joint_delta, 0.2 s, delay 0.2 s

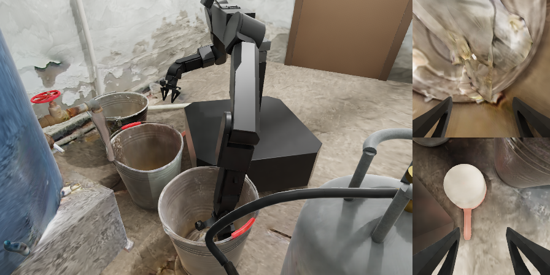R joints 14 43 4 -98 -31 40 47, 390 -304 270, 32 37 -87, 76 -65 0, 59. L joints 23 -55 -106 48 102 -12 -16, 240 514 69, -7 -7 -99, 3 -100 7, 75. Torso joints 300. Base. Camera 423 1119 956, -15 -81 -56, -98 18 0

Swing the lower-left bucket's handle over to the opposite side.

R500500500500500500500501 L552373500694478580471494 B500500500
